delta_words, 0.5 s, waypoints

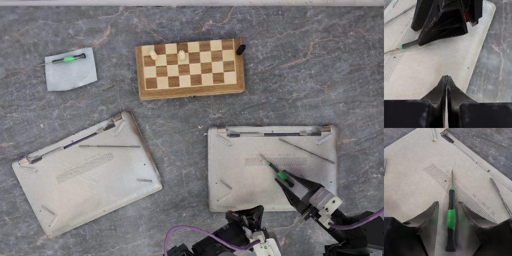R 235 679 -150, -70 28 65, 68 0 73, 27. L 171 656 -225, 86 34 39, 41 0 -91, 0. Camera 739, 0 100 -3, 100 0 0

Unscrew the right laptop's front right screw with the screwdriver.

R right 6 down 19 away 3 tipaway 1 cw 1 open 1 L away 1 tipleft 1
